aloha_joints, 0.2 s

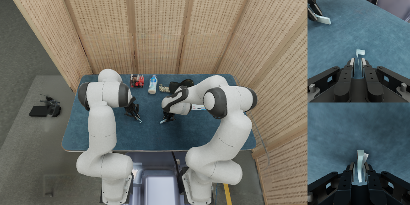R joints -22 24 37 -144 14 157 18, 406 -70 30, -16 31 -94, -89 -46 0, 19. L joints -5 33 7 -121 -38 111 116, 421 149 30, -49 -53 -69, -74 67 2, 13. Camera -183 37 1176, 54 -1 -84, 0 -100 1
[-0.087, 0.575, 0.115, -2.104, -0.658, 1.944, 2.019, 0.16, -0.382, 0.411, 0.654, -2.510, 0.251, 2.745, 0.310, 0.22]

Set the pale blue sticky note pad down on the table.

[-0.085, 0.568, 0.116, -2.106, -0.654, 1.939, 2.016, 0.47, -0.389, 0.401, 0.661, -2.512, 0.257, 2.737, 0.308, 0.48]
